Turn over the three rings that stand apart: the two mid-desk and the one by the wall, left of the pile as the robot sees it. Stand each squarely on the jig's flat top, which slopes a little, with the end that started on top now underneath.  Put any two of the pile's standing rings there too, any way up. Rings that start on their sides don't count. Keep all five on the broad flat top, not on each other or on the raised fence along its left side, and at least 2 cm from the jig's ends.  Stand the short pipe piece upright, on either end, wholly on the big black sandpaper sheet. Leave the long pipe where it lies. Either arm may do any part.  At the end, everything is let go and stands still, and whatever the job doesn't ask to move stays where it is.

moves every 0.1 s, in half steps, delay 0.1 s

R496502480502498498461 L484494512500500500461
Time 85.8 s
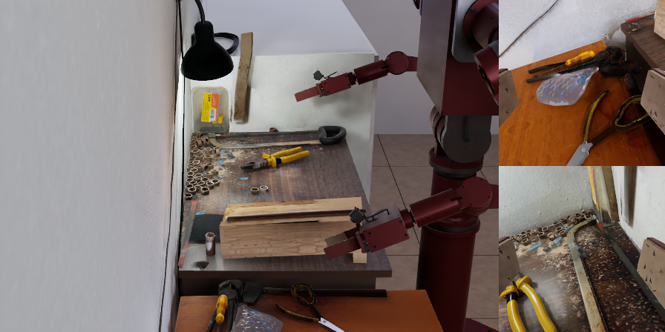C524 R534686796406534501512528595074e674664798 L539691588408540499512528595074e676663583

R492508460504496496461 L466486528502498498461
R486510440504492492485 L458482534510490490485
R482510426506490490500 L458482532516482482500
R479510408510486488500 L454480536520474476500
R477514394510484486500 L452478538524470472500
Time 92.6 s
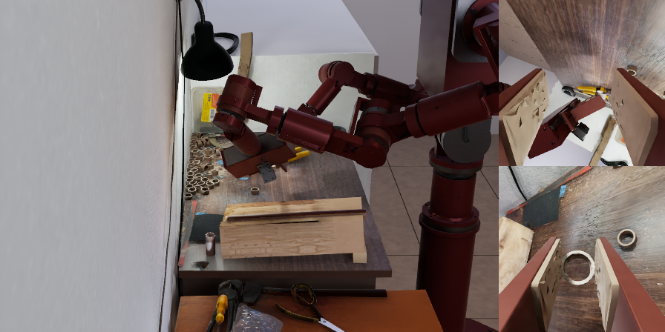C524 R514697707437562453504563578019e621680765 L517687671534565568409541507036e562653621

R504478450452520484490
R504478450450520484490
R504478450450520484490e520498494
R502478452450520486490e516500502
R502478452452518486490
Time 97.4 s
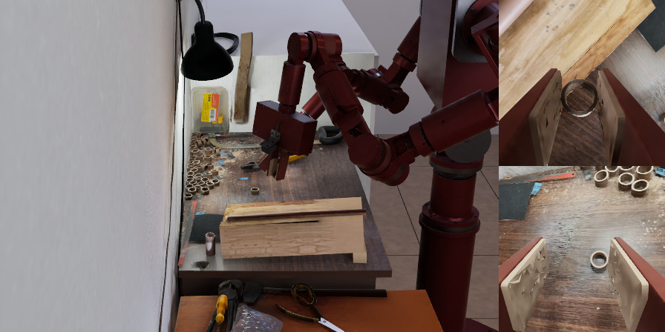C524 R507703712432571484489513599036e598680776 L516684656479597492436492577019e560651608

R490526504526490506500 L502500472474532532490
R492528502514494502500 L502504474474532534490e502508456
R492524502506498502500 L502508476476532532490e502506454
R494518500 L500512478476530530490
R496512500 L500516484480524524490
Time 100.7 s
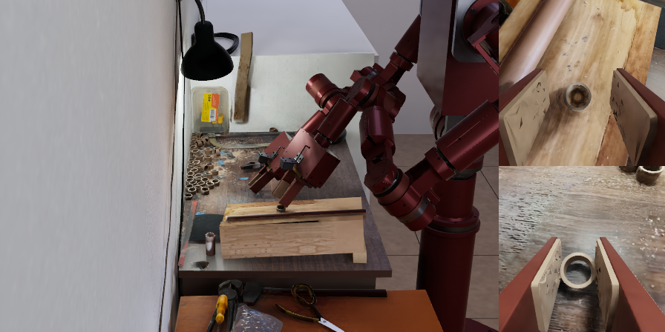C524 R503715712430570489485500599019e597680777 L518693649446582483464496593035e566658595

R510464500470510492490 L500480502524468468500
R512462498460514490490 L502480506526470466500
R514456492454516488490 L500478506526468468500
R514458484452516486490 L496478510526468468500
R512460476450516488490 L494480512526468466500
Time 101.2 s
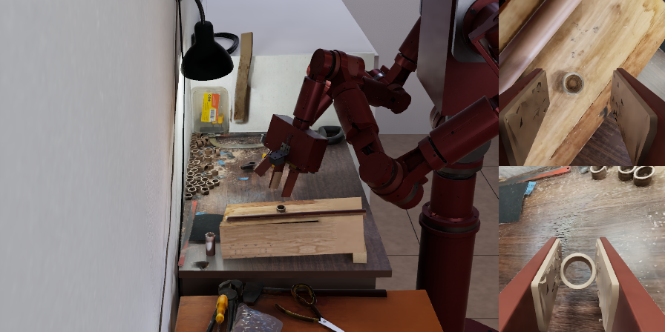C524 R507704710435570471499537593019e602681777 L518689650478597493436491577035e563656602

R512464466450518488490e542504474 L492486516526468466500
R510470460450518488490e544502466 L492492520524468468500
R510476452448516486490 L490498522524468468500
R510478452450516486490 L490502522526470468500e480478492
R508480452450516488490 L492504522526468468500e480480484
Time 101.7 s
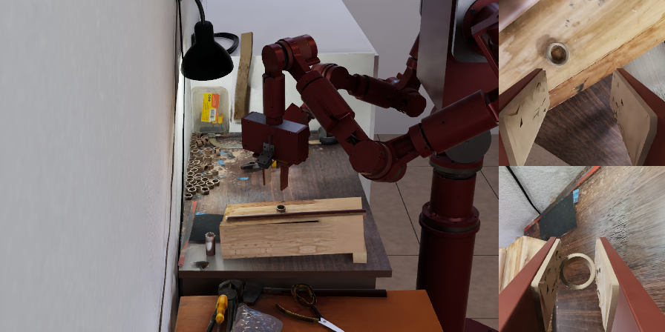C524 R509696699436559451519574564019e612681772 L516688655508599514415499553035e559651606

R508480452450518488490 L492504520526468468500
R508480454450518486490 L494502524526468466500
R510478452448516486490 L496502524526468466500
R508480456452516488490 L496500526526468468500
R508482458454516488490 L498500526526468468500
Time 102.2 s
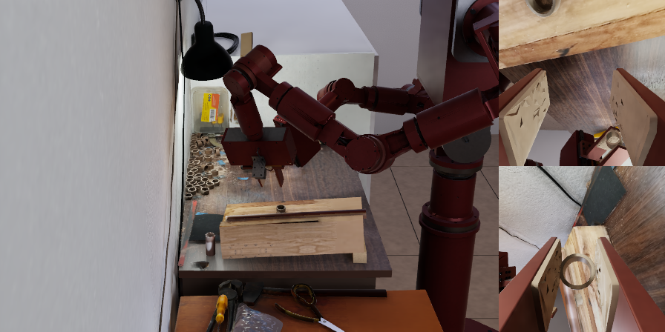C524 R511691688433542438534591525019e621681766 L515689660527588540406516529035e557649604

R506484462462512490490e514500498 L498500524524468468500e500504480
R506488470470510492490e506502504 L500500524524470470500e504508478
R502494486486506498490 L500500520520474474500
R500498496 L500500518516480478500
L500500520510488488500
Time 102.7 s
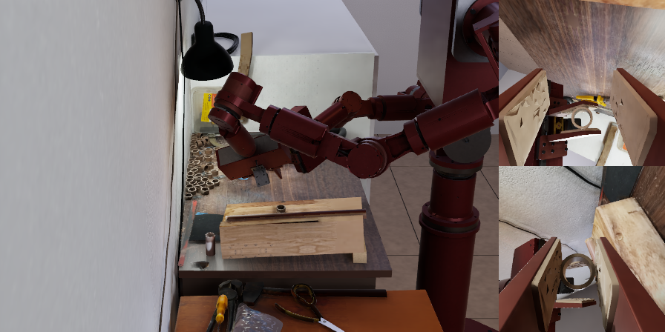C524 R512688681430530435541591497019e624680764 L514689667534567566408538508035e557650601

L502500524504496496500
Re492504514 L502500516
Re492504514 L500500506
hold
hold
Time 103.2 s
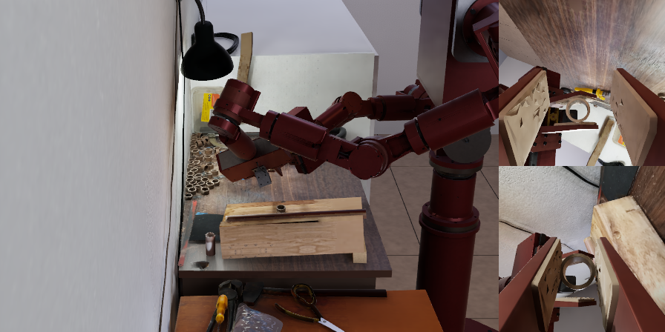C524 R512688680430530435541591498019e624681765 L514689670534565568409540507035e558651602

hold
hold
L502500514
L506500528
L506500530
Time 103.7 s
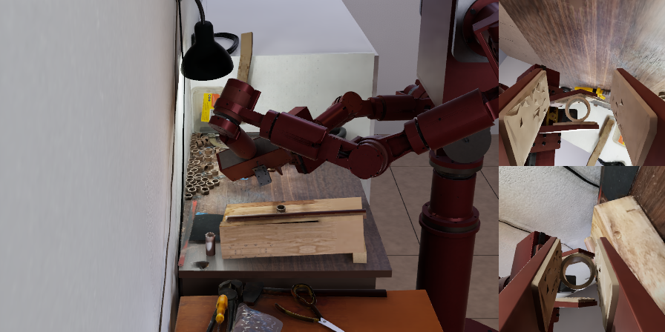C524 R513688681430530435542591497019e624681765 L515689672534565568409540507035e558651603

L506500528
Re490504514 L504500522
Re490504516 L502500516502498500500e498496494
L500500508502498500474e498496490
L500502500500500500474
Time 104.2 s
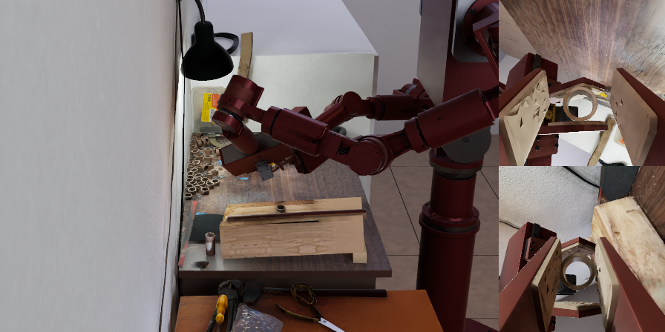C524 R512688681430530435542591497019e623681767 L516689677534565568409540507027e558651605

L500500500500500500491
L500500500500500500491
L500500500500500500491
R502500500500500500514
R500500500500500500510
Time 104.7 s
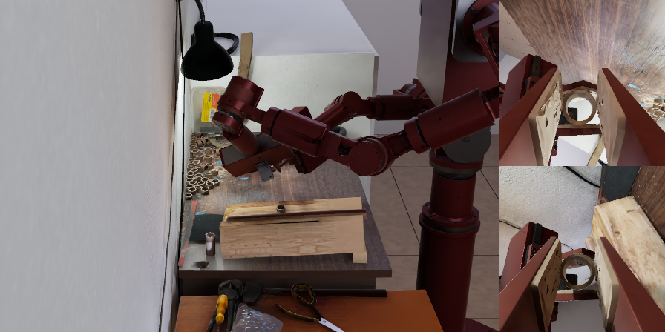C524 R512688681430530435542591497023e623681767 L516689677534565568409541507019e558651604

hold
hold
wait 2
R500502516506498502500 L498500486498502502490
R500502534512498504500 L498500470496506504490
R494504540524498508500 L496500470490514512490
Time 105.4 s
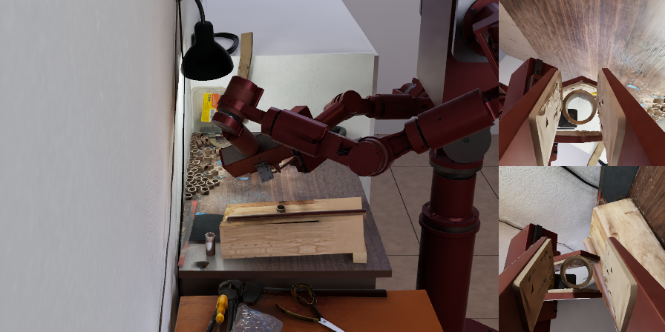C524 R512688684430531436540592501029e622682768 L516690675534566567409540508019e557650604

R488508540534498512500 L496500478484520520490
R474512538542498514500 L496500478478526528490
R464516534548498516500 L496500476476530532490
R456516526548498516500 L496500476474532534490e486478494
R452518520548496516500 L494500474474532534490e486478492
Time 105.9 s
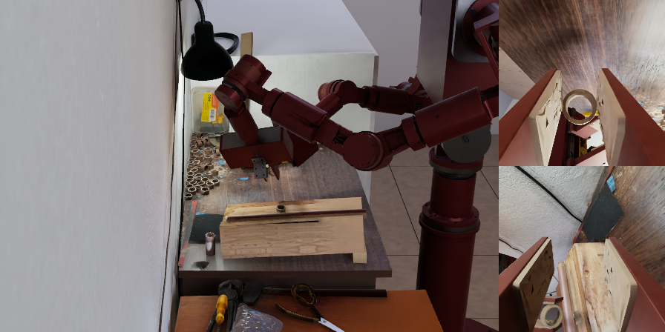C524 R505692693426545450528588538029e616681768 L515690668529585544405519525019e555646604

R450518516548496518500 L494498472474534532490
R450518514548496518500 L494496474474534532490
R452518514550496516500e446490496 L494496476474532534490
R450518516550498516500e444490498 L492496476474532534490
R448518516548498518500 L492496476474532534490
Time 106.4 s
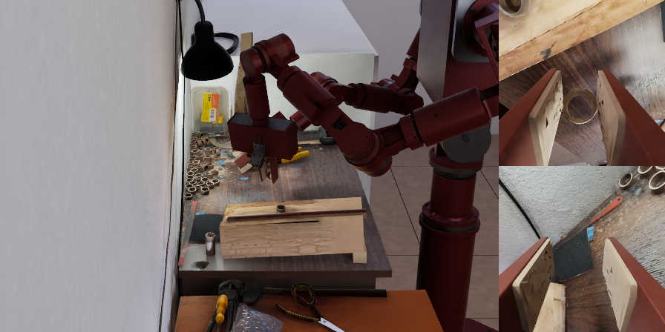C524 R494697697421552467515568572029e605679765 L513688663511598518413501549019e553643604

R450516514548496518500 L492496476476532534490
R452518514550496516500 L492494476476532532490e496494482
R452518514550496516500 L492494476474532532490e494492480
R454520512548496516500 L490494476474532534490
R454522510546496516500 L490494476474532534490
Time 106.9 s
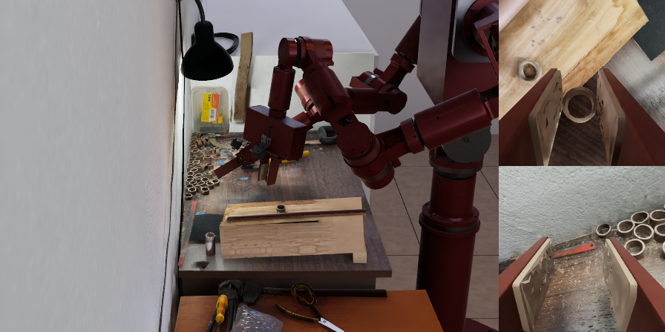C524 R481703701414549488505531595029e594675762 L511687656482598495433492574019e553642600

R462522504540496514500e454478488 L490498476474532534490
R468520502536496514500e458478488 L490502476474534534490
R472518502524498510500 L492508478476532532490
R478518500512500504500 L494512482476528530490
R482516500 L496514486480524524490
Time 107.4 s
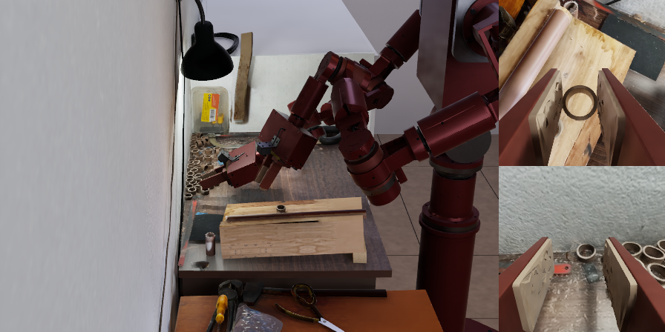C524 R471710703409541501501500600029e584670758 L508687650447583482463497593019e554644594

R486512498 L498516490484520520490
R490508498 L500522494492510512490
R494506500 L502524498
Re488498508 L502514498
Re490500510 L500504500e508510500
